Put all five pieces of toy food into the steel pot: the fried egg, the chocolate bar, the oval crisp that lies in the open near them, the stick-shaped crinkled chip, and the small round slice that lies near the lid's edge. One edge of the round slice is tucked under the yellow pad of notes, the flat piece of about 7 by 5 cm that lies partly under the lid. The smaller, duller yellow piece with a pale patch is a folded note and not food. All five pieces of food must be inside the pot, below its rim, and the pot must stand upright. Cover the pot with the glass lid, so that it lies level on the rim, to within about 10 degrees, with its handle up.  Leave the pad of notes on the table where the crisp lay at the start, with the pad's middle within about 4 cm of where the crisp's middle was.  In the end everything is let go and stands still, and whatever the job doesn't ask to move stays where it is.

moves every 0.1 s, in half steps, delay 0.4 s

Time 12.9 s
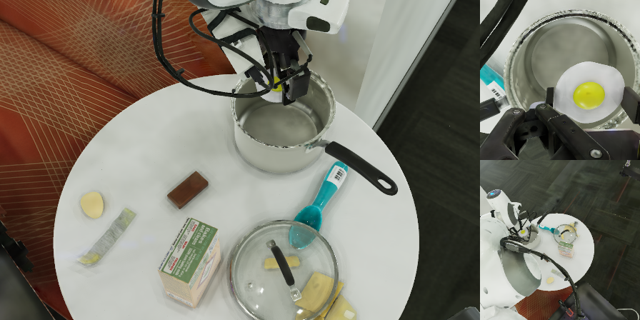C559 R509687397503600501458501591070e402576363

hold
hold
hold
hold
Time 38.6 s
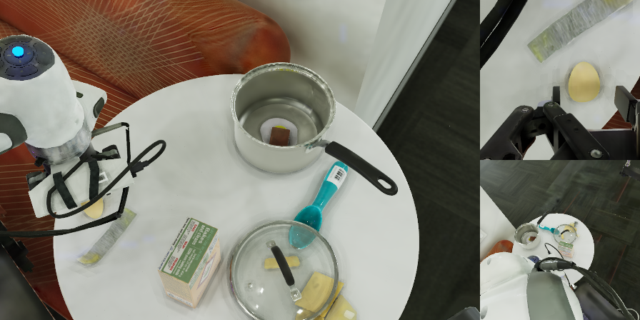C559 R431714360500600500408500461059e383550344

R510518503
R510514503
R511508504
R511506504
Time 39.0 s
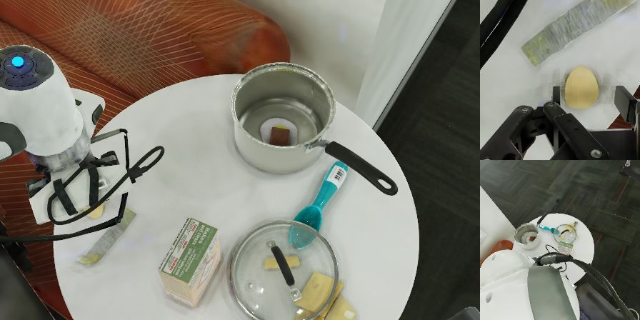C559 R430717359500600500409500460059e386553345

R511504504
R509504505
R508504504
R505504503
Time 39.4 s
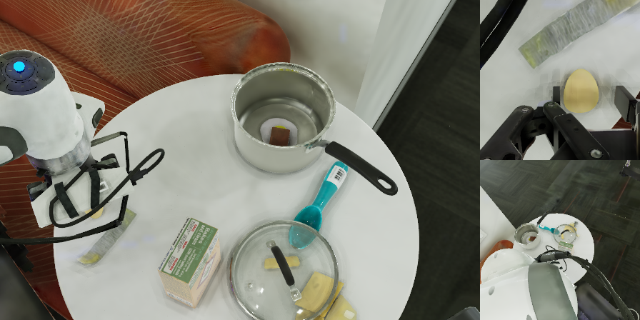C559 R430718359500600500409500459059e387554345

hold
hold
R497500502
R497498502
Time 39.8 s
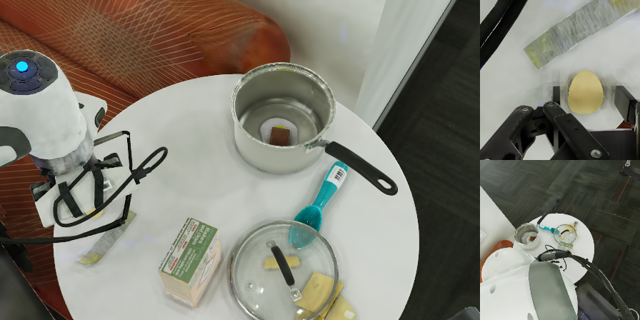C559 R432719359501600500410501457059e388554345

R496498501
hold
hold
hold
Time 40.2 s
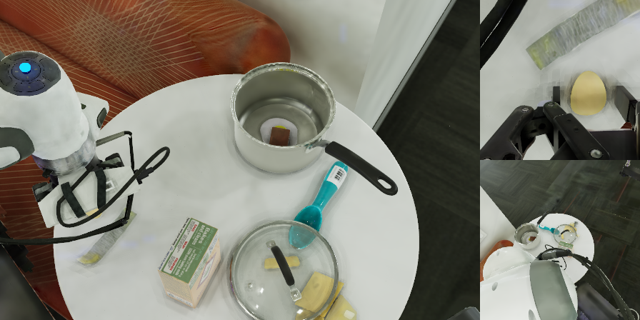C559 R432719360500600500410500457059e388554345

hold
hold
R497498500500500503460
R497498500500500503460
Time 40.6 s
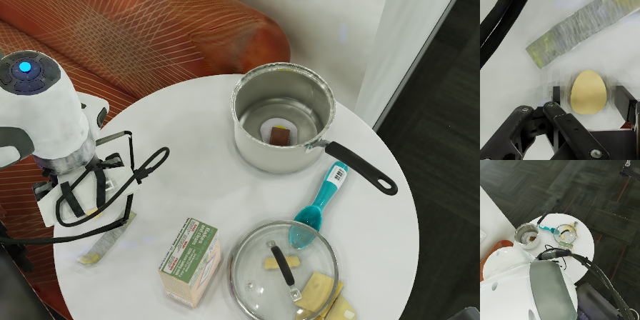C559 R432719360500600500409500458059e388554345

R497498500500500503460
R500496500500500500460
R502496499500500500463
R502498499500500500465
R502498499500500500465
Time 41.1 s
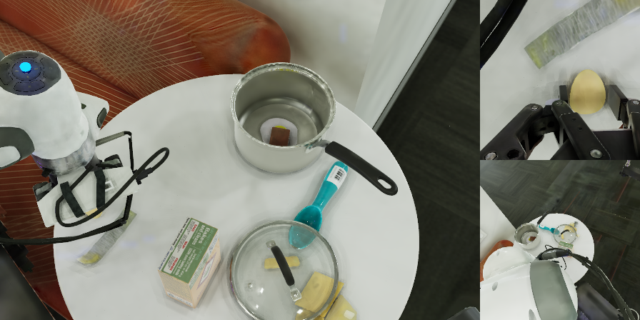C559 R431719360500600500409500458037e388554345

R503498500500500500465
R501498502
hold
hold
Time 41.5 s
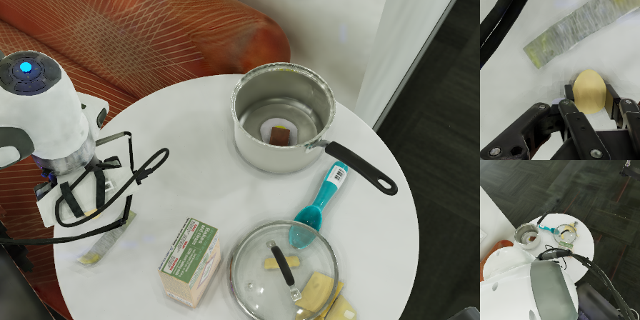C559 R432719360500600500409500458035e388554345

hold
R513474507
R524450514
R557424534503500500490
R582406550506500501490
R590412554508502501490
R586426552510502503490
R578446548511502504490
R555470538509500505490
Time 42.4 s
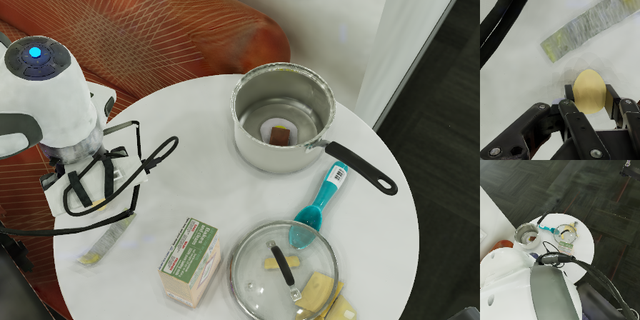C559 R438711363499600501410499457035e384551343

R555476538509500505490
R559478543511498507490
R569474550512498506490
R559484546512498506490
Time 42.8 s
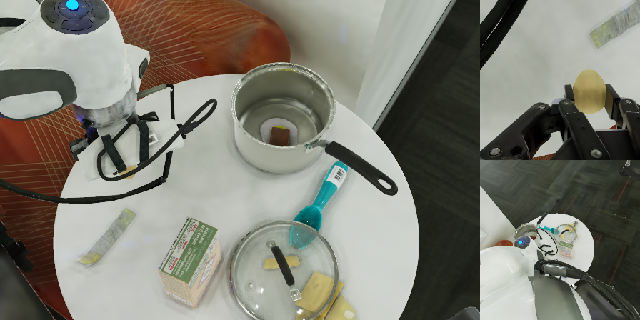C559 R449700369499600504409500459035e380548341

R564488549512498506490
R566490552511498507490
R576486558512498506490
R565492551512498506490
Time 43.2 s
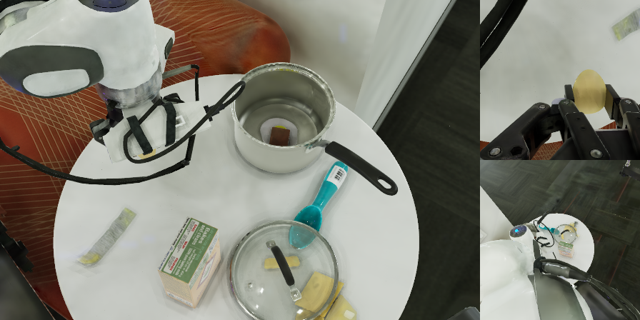C559 R459692374497600507409500459035e380549341

R566492552512498506490
R570490554513498507490
R577484559513498507490
R565492554513498507490
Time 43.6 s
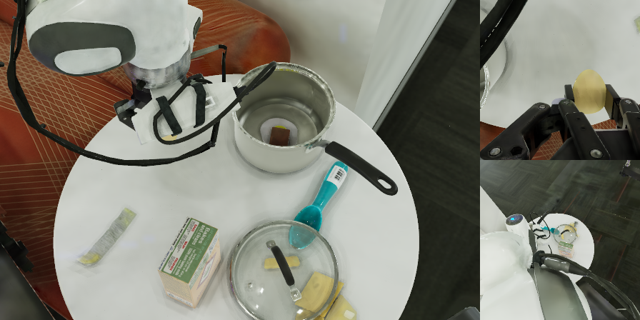C559 R468687380496599510409500459035e383550341

R570494557513498507490
R572496560515498506490
R583494567515498506490
R570500560515498506490
